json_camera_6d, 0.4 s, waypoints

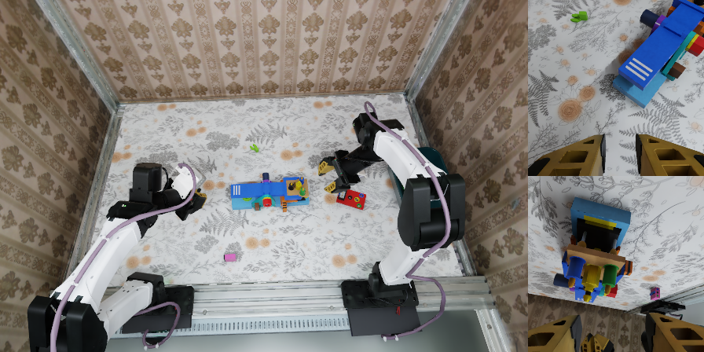R 176 14 907, -59 46 66, 30 89 -35, 43. L -179 50 885, 56 -12 82, 69 62 -38, 21. Camera 939, -2 -49 -87
{"right": {"position": [0.176, 0.014, 0.907], "rotation": [0.749, 0.012, 0.663, 0.298, 0.888, -0.352], "gripper": 0.043}, "left": {"position": [-0.179, 0.050, 0.885], "rotation": [0.462, -0.776, -0.430, 0.689, 0.619, -0.377], "gripper": 0.021}}

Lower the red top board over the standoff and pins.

{"right": {"position": [0.210, 0.019, 0.928], "rotation": [0.748, -0.349, 0.564, 0.572, 0.771, -0.281], "gripper": 0.044}, "left": {"position": [-0.179, 0.050, 0.885], "rotation": [0.462, -0.776, -0.430, 0.689, 0.619, -0.377], "gripper": 0.020}}
